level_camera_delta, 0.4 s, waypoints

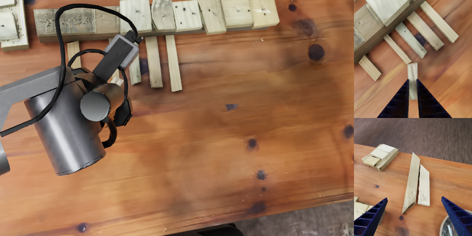R 422 656 418, -33 61 72, 91 -1 42, 103. L 8 801 168, 23 91 35, 83 -1 -55, 16. Camera 844, 16 98 15, 99 -16 0

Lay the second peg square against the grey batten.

L484508527500466500484
